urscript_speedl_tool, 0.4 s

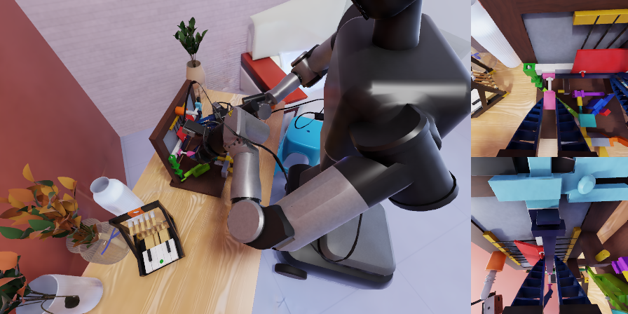R -171 596 553, -95 2 -31, 2 100 -2, 15. L -159 591 415, -68 71 17, 25 0 97, 20. Camera 796, -1 83 56, 100 1 0

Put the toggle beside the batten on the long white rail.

speedl(in_tool([0.000, 0.000, 0.000, 0.00, 0.00, -0.01]), a=5) # right
rq_move(255) # right
speedl(in_tool([0.003, 0.000, 0.005, 0.00, 0.00, 0.00]), a=5) # left
rq_move(222) # left
